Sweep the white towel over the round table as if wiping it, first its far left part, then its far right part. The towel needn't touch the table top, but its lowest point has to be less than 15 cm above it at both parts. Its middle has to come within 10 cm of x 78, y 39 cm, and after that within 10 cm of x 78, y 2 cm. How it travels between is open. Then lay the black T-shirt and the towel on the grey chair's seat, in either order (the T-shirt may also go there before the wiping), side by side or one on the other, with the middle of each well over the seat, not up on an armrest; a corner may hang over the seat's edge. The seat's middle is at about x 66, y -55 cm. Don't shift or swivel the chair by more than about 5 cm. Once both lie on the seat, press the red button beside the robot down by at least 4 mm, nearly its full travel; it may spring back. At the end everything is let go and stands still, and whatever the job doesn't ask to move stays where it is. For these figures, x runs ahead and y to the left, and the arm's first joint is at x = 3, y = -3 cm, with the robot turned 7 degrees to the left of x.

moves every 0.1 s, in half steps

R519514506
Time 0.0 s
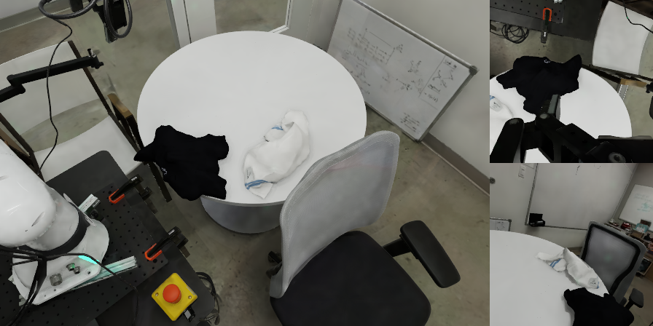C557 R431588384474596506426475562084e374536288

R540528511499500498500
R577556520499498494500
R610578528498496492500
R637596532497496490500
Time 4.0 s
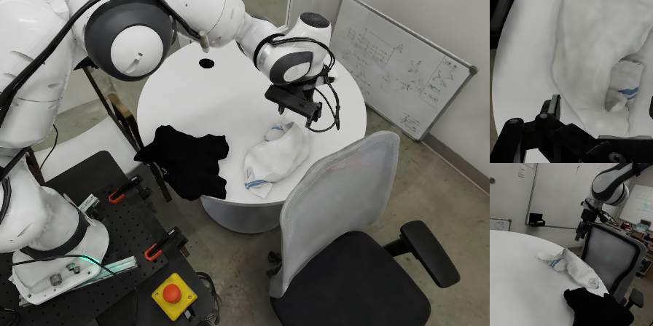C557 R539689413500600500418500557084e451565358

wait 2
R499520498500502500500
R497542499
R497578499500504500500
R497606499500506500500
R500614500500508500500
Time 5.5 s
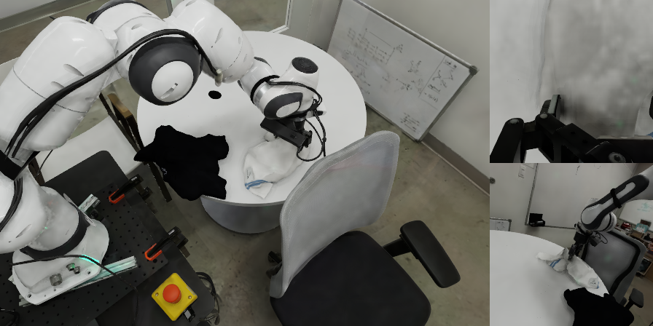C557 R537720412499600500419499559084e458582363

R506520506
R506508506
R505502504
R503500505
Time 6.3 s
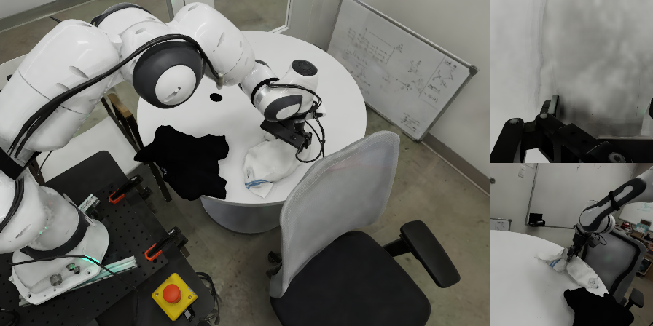C557 R538721413500600500420499561084e459584363

hold
hold
hold
hold
hold
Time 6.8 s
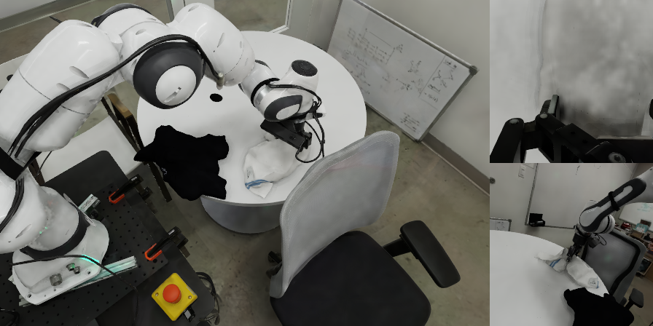C557 R538722413500600501421499561084e459585364

R500500500498500501460
R500500500498500501460
R499500498498500501460
R494504494498498501460
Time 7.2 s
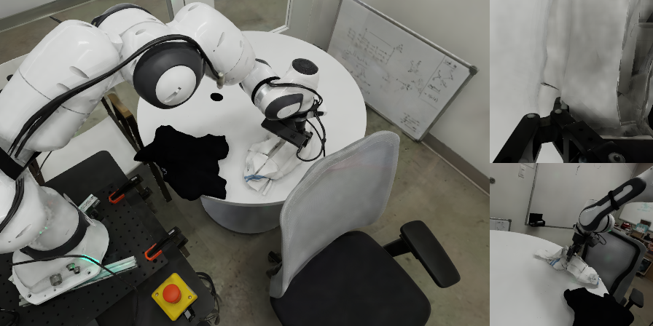C557 R539721414501600501421500561063e459585364

R493506490496498502460
R493508490496498502460
R490510490496498502460
R486516487496498502460
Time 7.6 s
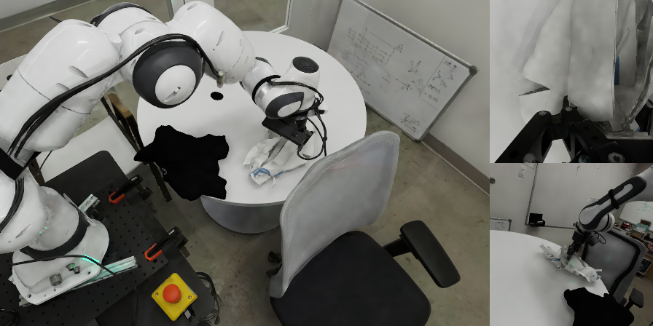C557 R540720415501600502421500561051e459584363

R485516485495498503460
R485516485495498503460
R485516485495498503460
R485516485
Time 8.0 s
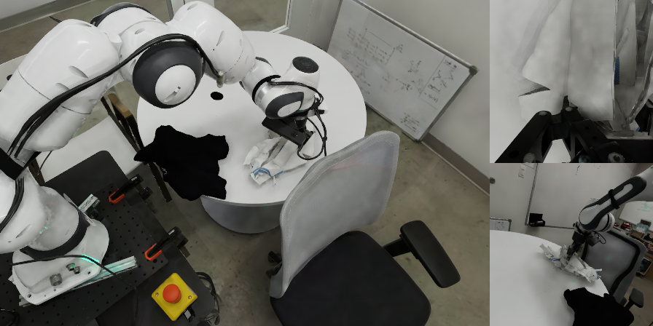C557 R540720415501600502421500561051e459584363

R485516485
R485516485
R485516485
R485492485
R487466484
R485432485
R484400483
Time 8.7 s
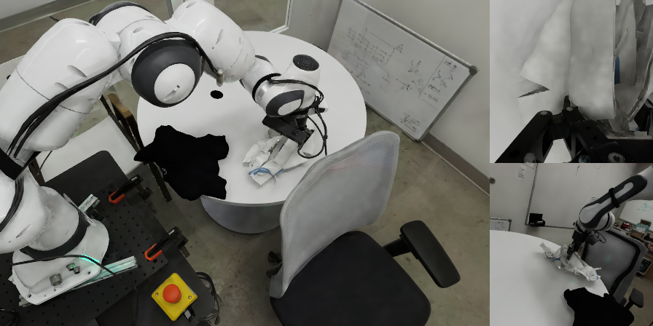C557 R540717416501600502421500561048e458582363

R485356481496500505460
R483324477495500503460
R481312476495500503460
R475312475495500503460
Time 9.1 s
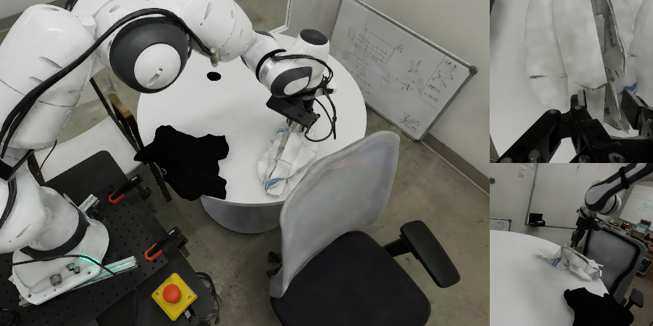C557 R542697416502600502420500561035e454572360

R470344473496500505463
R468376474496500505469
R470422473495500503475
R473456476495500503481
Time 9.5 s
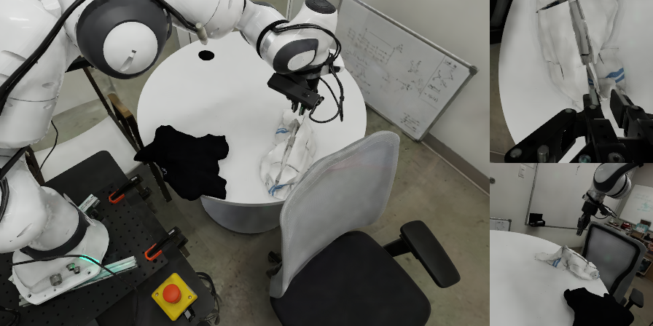C557 R541680416501600502420499561011e450562357

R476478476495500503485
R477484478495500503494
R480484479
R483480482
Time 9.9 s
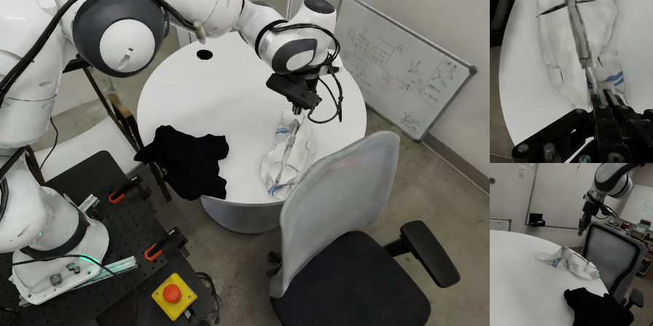C557 R540680415500600501420500561000e449561357

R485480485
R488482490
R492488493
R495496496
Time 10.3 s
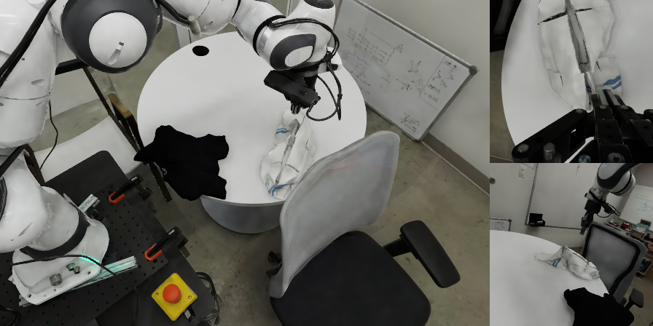C557 R538678413500600500420500561000e448559356

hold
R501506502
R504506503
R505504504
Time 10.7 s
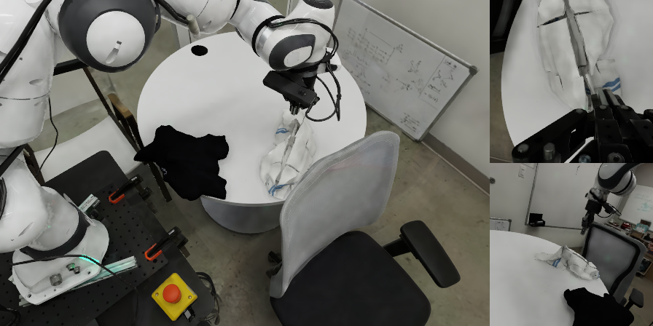C557 R537677413500600500420500561000e447558356

R505502504
R505502504
R505502504
R506502503
R506502503
R517516507500488500540
R527528508500478500540
R541544510500462500540
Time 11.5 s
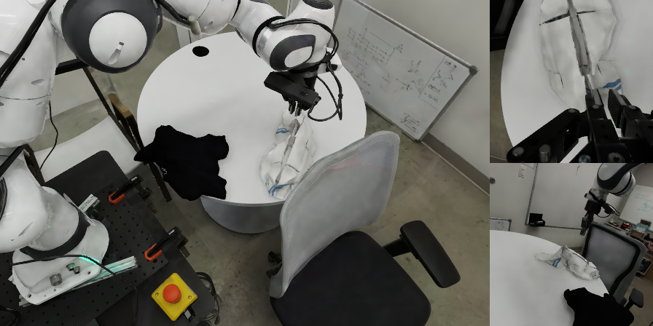C557 R538679413500600499417501556015e448560356

R554558512503452501540
R554556512503454501540
R550550512503462501540
R537532514503474501540
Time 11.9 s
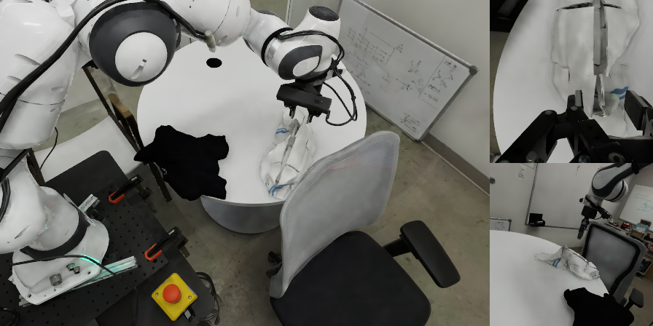C557 R544686413500600498408501540047e453566357

R525516514505484502540
R516506514505490502533
R510500510504494503525
R509500509504494503517
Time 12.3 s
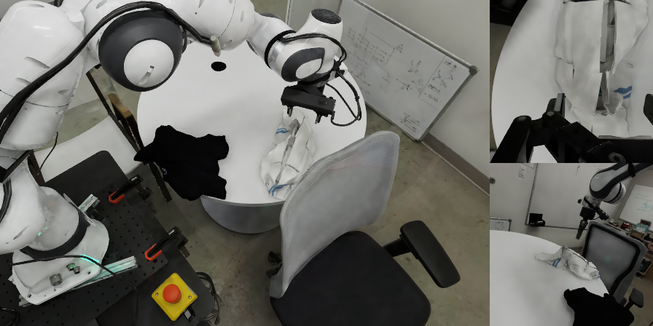C557 R545687414501600498407501536076e454568358

R506500508504494503509
R505502504
hold
hold
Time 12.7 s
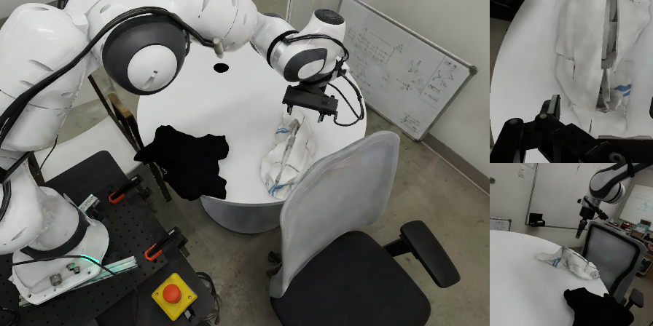C557 R546687414500600500406500534085e456569357

hold
hold
hold
hold
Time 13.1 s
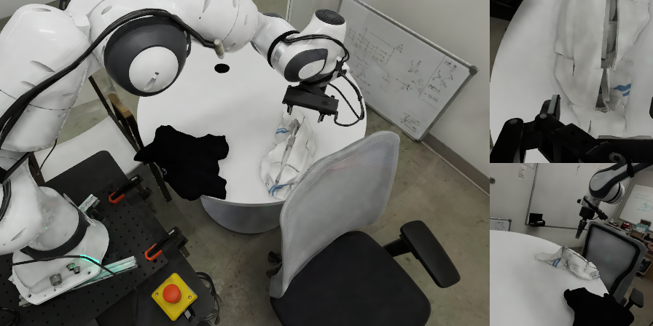C557 R546688415500600500406500534085e456570357

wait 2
R500522500
R500544500
R501582502
R504612507
R510622510
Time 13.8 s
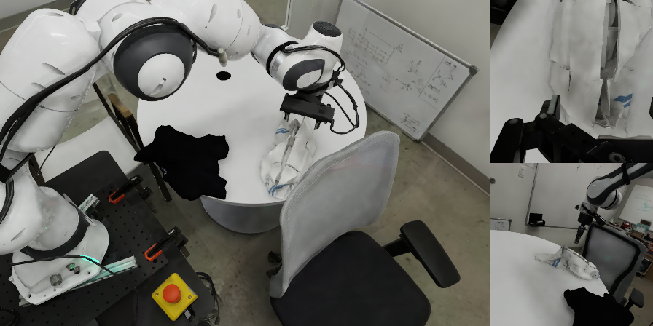C557 R545697414497600498406498533085e458575358

R514620513504502495500
R516600514503502494500
R517578516504502495500
R517564516504502495500
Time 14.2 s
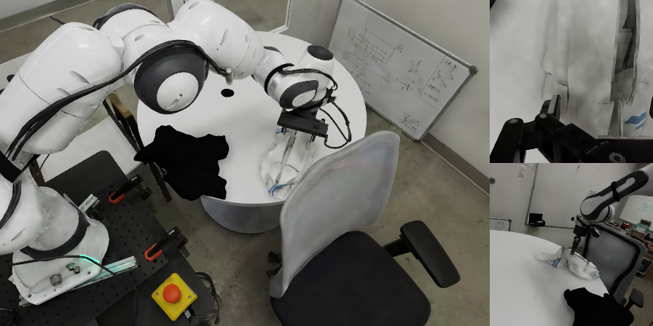C557 R544712413497600498406498533085e461584361

R517556516506502494500
R516552514506502494500
R515552510506504494500
R515538510504504495500
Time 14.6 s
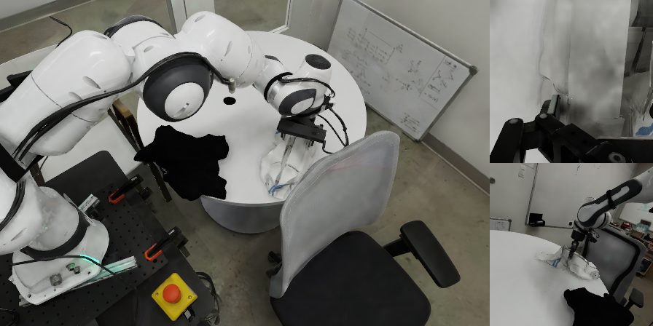C557 R545720414497600498406498533085e462590362

R515522510504504495500
R515510510506504494500
R512506510506504494500
R511506508504504495500
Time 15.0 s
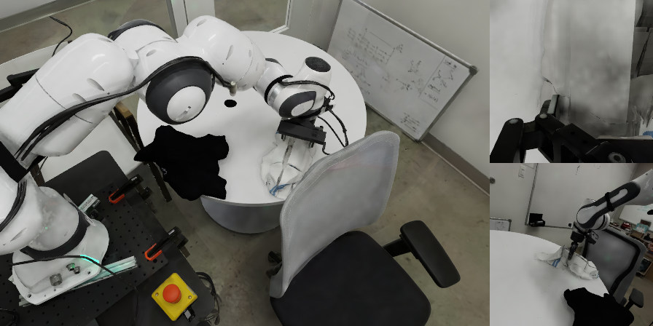C557 R545721414498600498406499533085e462592362

R509506509504504495500
R506504508505504497500
R506504506
R502502504
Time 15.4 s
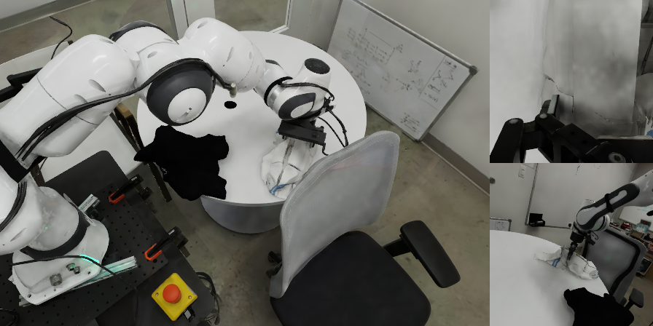C557 R546722415500600500406500534085e463592362

hold
hold
hold
hold
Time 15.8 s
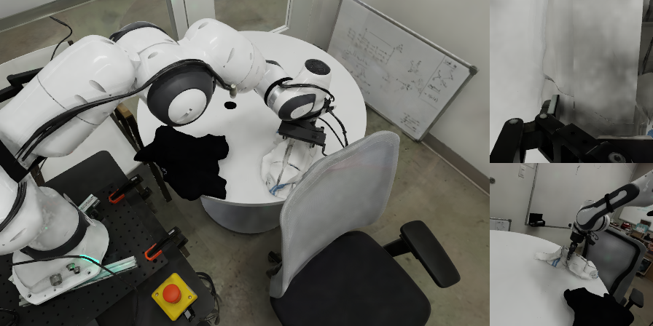C557 R546722415500600500406499535085e463593362

hold
hold
hold
hold
R500498500498500501460
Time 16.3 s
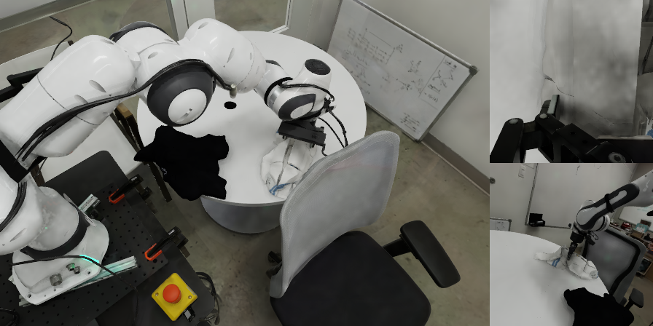C557 R546722415500600501406499535084e463593362

R500498500498500501460
R500498500498500501460
R497500499498498501460
R494502497498498501460
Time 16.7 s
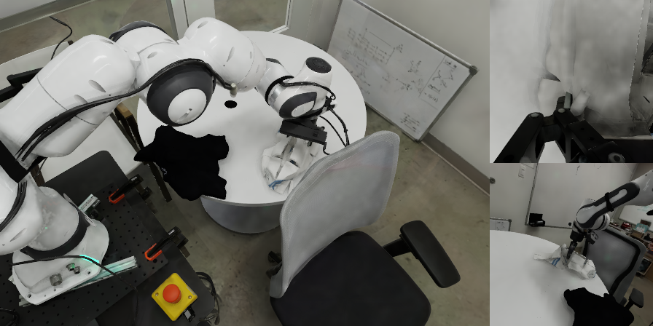C557 R547721416500600501406500535061e463592362

R493508495498498501460
R493510495498498501460
R492510493498498501460
R492512493
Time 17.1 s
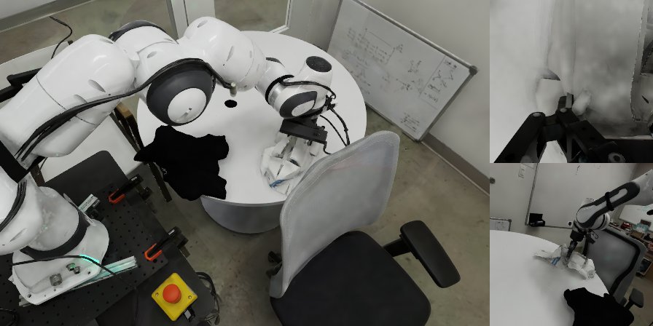C557 R547721416500600501406500535058e463592361

R492512493
R491514491
R491514491
R491514491
R491514491
R491514491
R491514491
R491514491
R491514491
R491514491
R491514491
R491514491
R491514491
R491514491
R491514491
R491514491
R491506491
R491498491
R491490491
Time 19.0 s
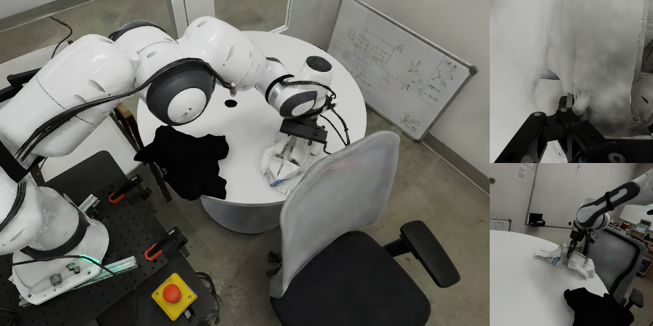C557 R548720416500600501406500535058e463592361

R491482491
R491482491
R491484491
R488486490
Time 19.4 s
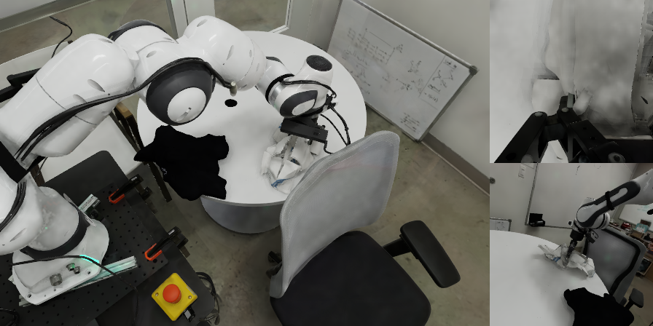C557 R548720416500600501406500535056e463592361

R488488490
R488488490
R488488490
R488488490
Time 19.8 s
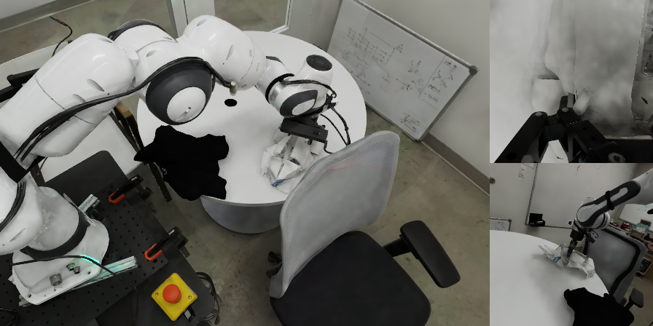C557 R548719416500600501406500535056e463591361

R488490490
R491492491
R494496494
R498498496
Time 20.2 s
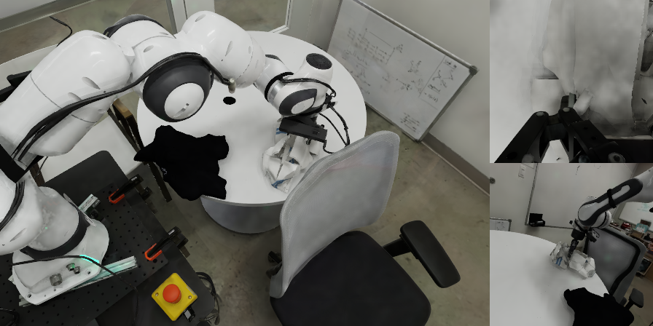C557 R546718415499600501406499535054e462589361

hold
R502504499
R504504498
R504504500499500498460
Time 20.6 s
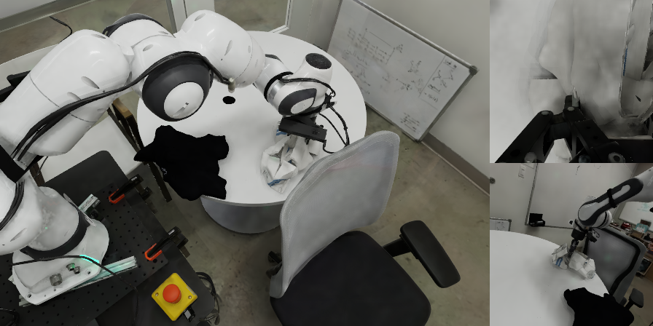C557 R546718415499600500406499534048e462589361

R504502500499500498460
R504502500499500498460
R504502500499500498460
R504502500
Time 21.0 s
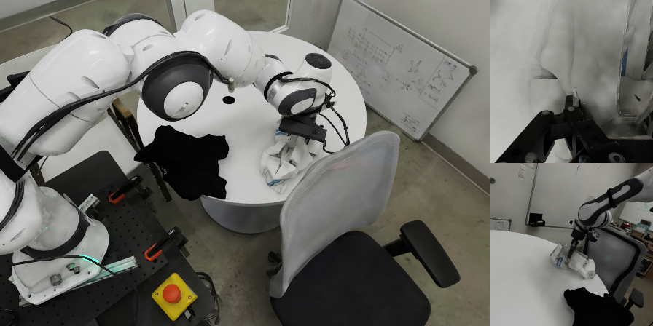C557 R546718415499600500406499534047e462589361

R504502500
R504502500
R504502500
R504502500
R504502500
R505502502
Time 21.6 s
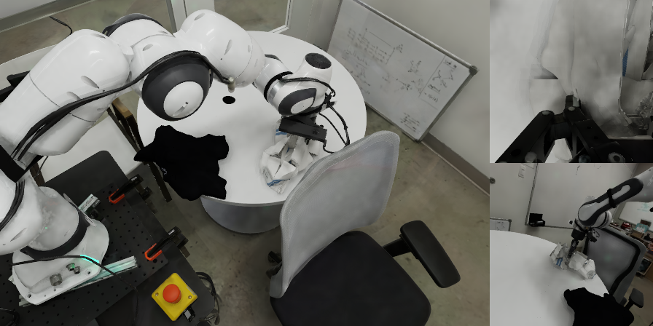C557 R546718415499600500406499534047e462589361

R505502502
R504502503
R504502503
R504502503
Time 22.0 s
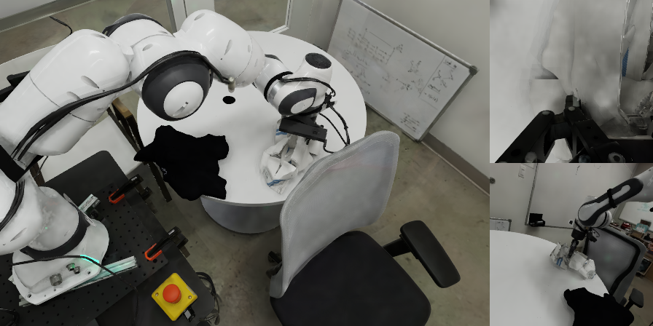C557 R546718415500600500406500533047e462589361

R504504503
R504504503
R502504504
R502504504
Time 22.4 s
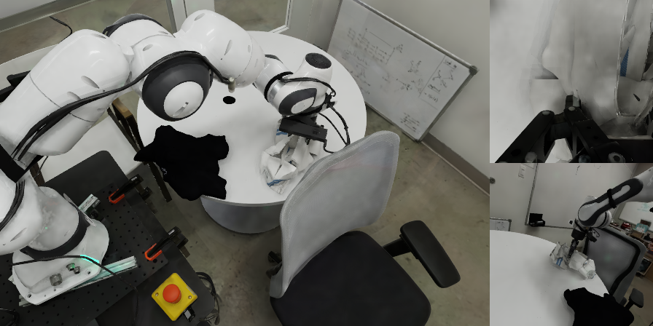C557 R546718415500600500406500534047e462589361

R501502502
hold
hold
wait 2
R499488503
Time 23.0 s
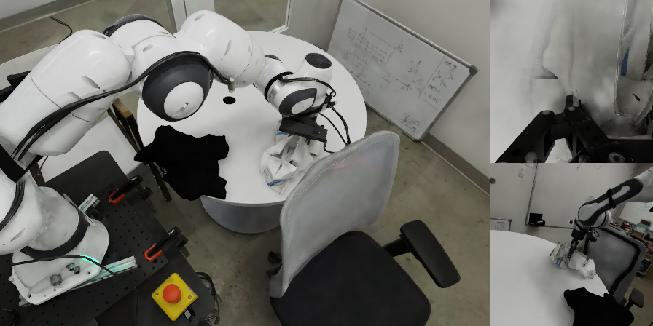C557 R546718415500600500406500534047e462589361

R499472503
R499460503
R498448501
R494452497
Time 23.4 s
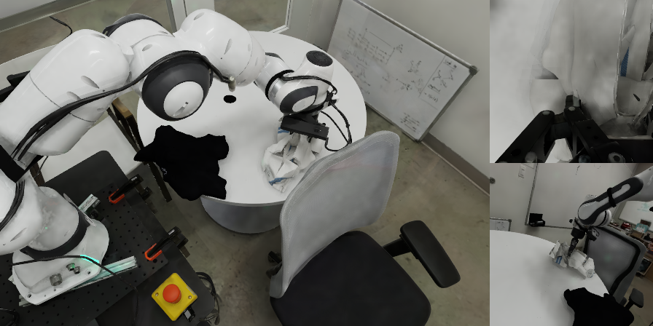C557 R548716416501600501406501534046e462589361

R490458494
R485468492
R481476490
R480478488497500506490
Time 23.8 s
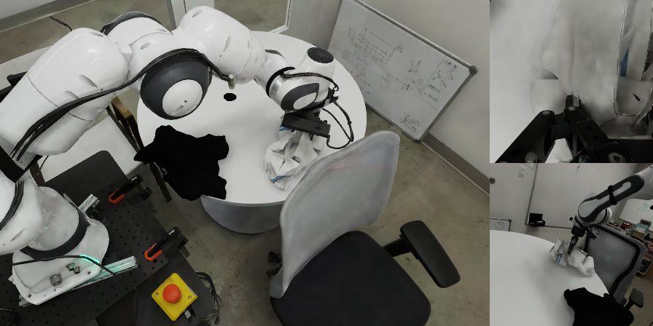C557 R549714417502600501406501534046e462587361

R480478488497500506490
R483478489
R485482490
R489488492
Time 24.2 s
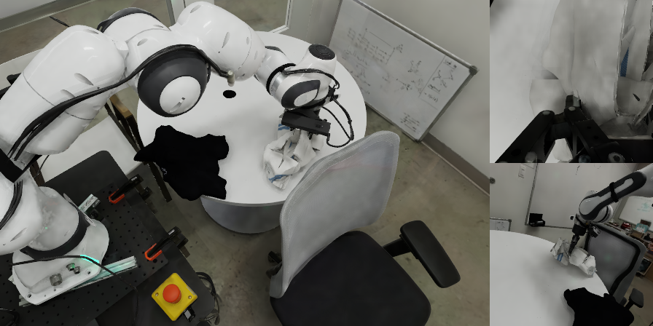C557 R547711416500600500406500534046e461585361

R491496496
R496502497
R497506499
R501506502
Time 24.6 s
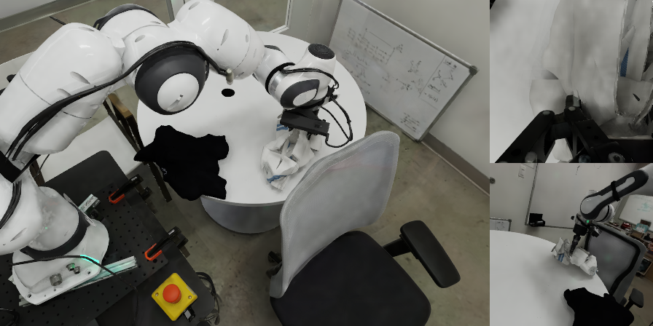C557 R546711415499600499406499534046e461584360

R504504503
R505502504
R506502503
R506502503
R506502503
R506502503
R506502503
R506502503
R506502503
R506502503
R506502503
R504502503
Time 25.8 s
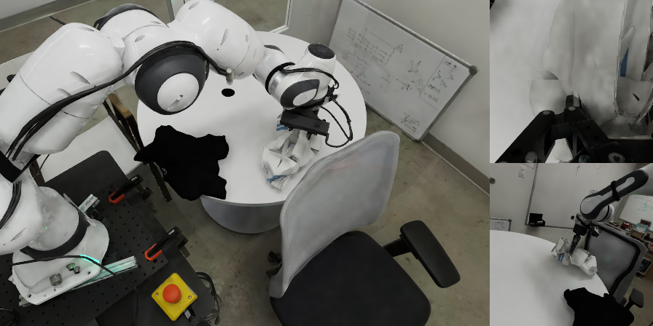C557 R546711415499600500406499534046e461584361

R504504503
R503504501
R503504501
R501504502
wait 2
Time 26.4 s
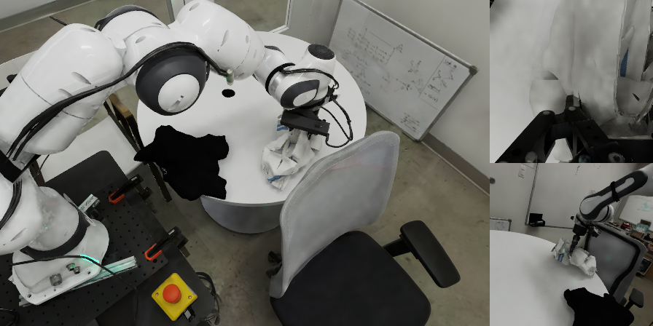C557 R546711415499600500406499534046e461584361

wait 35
R498472501
R497444504
R491394514
R484352517
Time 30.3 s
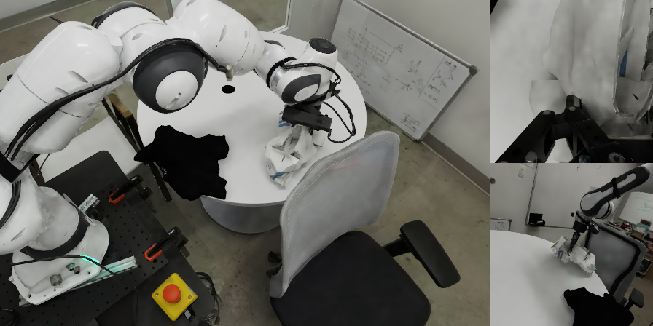C557 R548707417501600501406500534046e460583360

R469336548504502495490
R457338573510504490490
R444378611522508482490
R436418640532510474490
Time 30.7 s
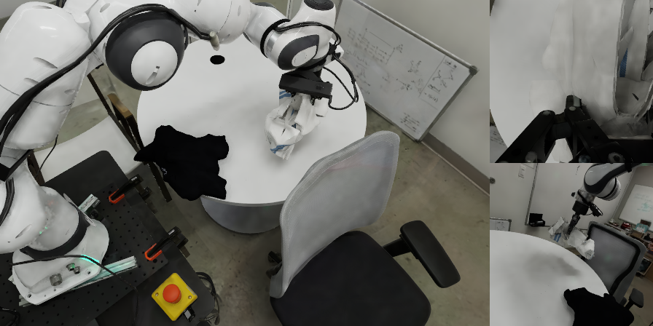C557 R546684428506600506406504533046e454571360

R432454658539512470490
R431478664540512469490
R425488662537512476490
R424488660533512480490
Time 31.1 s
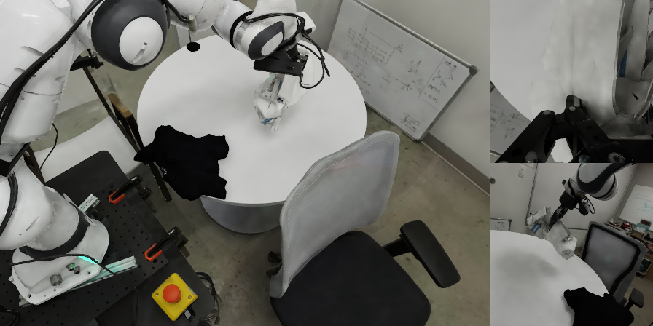C557 R535677458523594526408513537046e446567367

R423492661527510490490
R427496661520510496490
R431502664517508498490
R433504669515508499490
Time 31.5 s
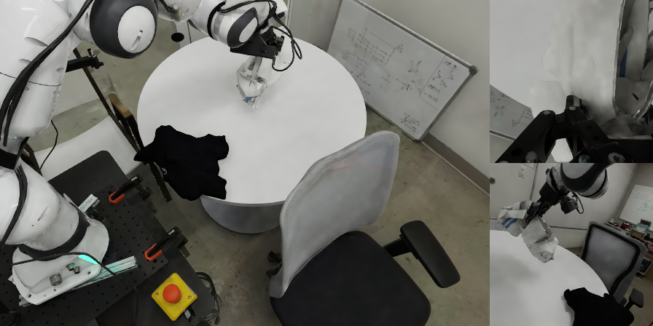C557 R519676481526590535409511540046e439571375

R433510672513508500490
R431514673512508501490
R435516655512506501490
R440514638510506502490
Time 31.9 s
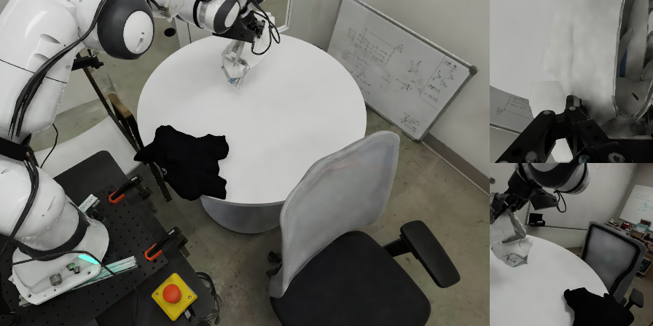C557 R505676505526588541409508541045e433582384

R449512588505506502490
R456510546503506501490
R489506483499508503490
R516502437497512504490
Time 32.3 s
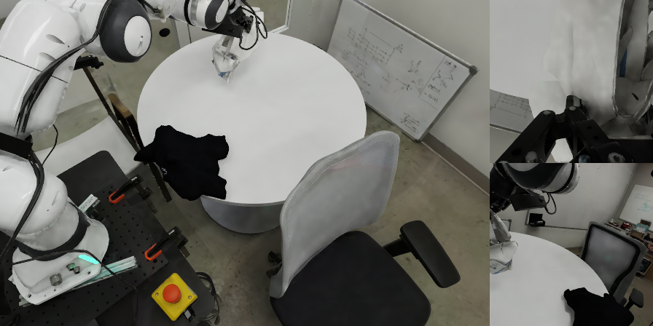C557 R498679512525587542409506541045e430586387

R557498386494520506490
R583494349493528508490
R597488329493532513490
R599486320494532514490
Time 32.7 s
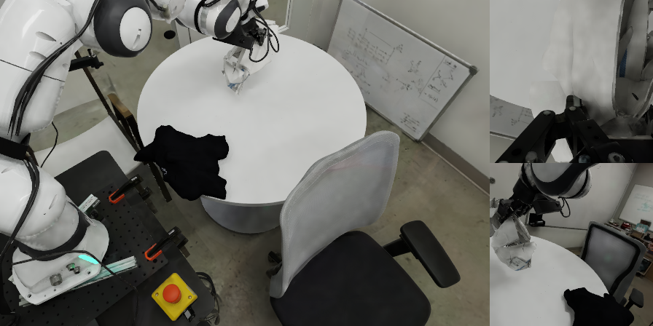C557 R512680494528589535414507551045e434579382

R595486321496530514490
R590488323496528514490
R587490327495528512490
R586490330495526512490
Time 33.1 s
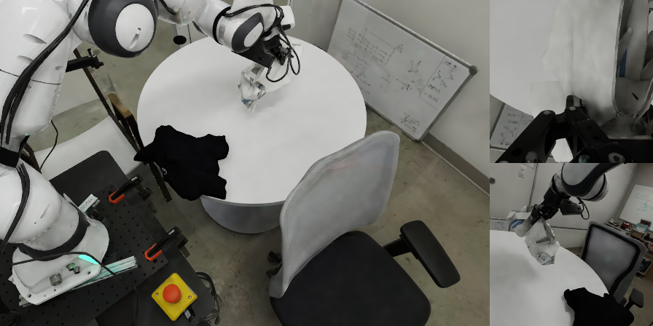C557 R527679472528592529421505562045e439572375

R585490332495526512490
R585492332496526514490
R578492343496524514490
R571492356494522514490
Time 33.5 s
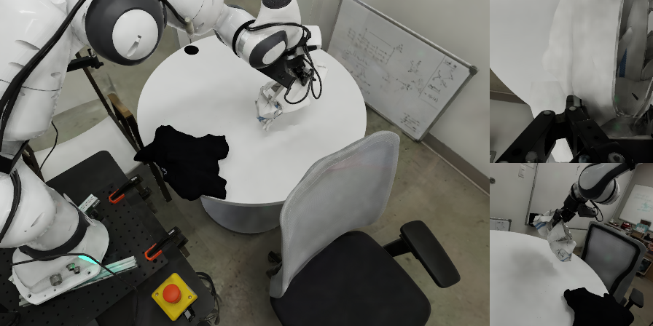C557 R545679445528593522431504572045e446567367

R551492387495518512490
R537492412497514511490
R514492450500510509490
R498494474500506509490
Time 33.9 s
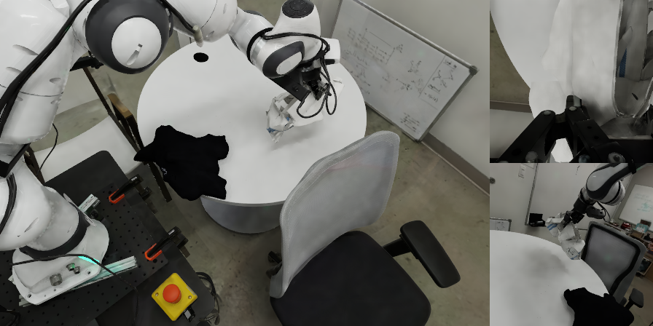C557 R553679432528594518436504577045e449566363

R488494490501502506490
R485494497501502506490
R486492496501502506490
R486492496501502506490
